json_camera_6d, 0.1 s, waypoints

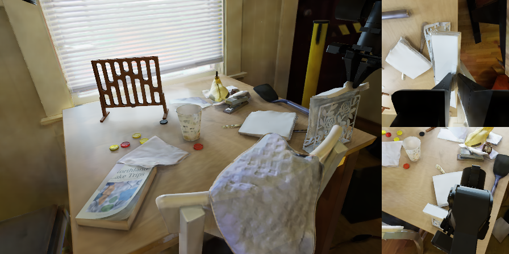R 423 -113 637, -16 89 43, 38 45 -81, 7. Camera 440, -8 -88 -48
{"arm": {"position": [0.423, -0.113, 0.637], "rotation": [0.910, -0.037, 0.412, 0.383, 0.452, -0.806], "gripper": 0.007}}

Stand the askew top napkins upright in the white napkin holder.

{"arm": {"position": [0.422, -0.107, 0.645], "rotation": [0.916, -0.030, 0.399, 0.380, 0.378, -0.844], "gripper": 0.000}}
